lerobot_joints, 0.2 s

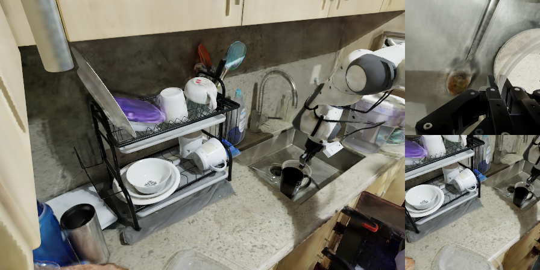R joints -28 54 -14 -104 50 152 -73, 447 -413 61, 14 8 -99, 15 98 10, 10. Camera 233 620 816, 55 -65 -53, -76 -65 1
{"j1.pos": -28.3, "j2.pos": 54.4, "j3.pos": -14.4, "j4.pos": -103.5, "j5.pos": 49.6, "j6.pos": 152.3, "j7.pos": -73.2, "grip.pos": 12}

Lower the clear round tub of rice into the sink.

{"j1.pos": -29.6, "j2.pos": 54.8, "j3.pos": -13.1, "j4.pos": -102.9, "j5.pos": 50.4, "j6.pos": 152.1, "j7.pos": -73.9, "grip.pos": 0}
